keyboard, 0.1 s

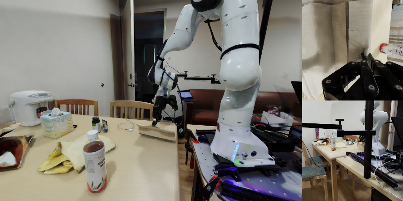R 22 282 614, -28 69 -66, -27 -72 -64, 9. Camera 390, 0 23 97, 100 -1 0

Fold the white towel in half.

> x9
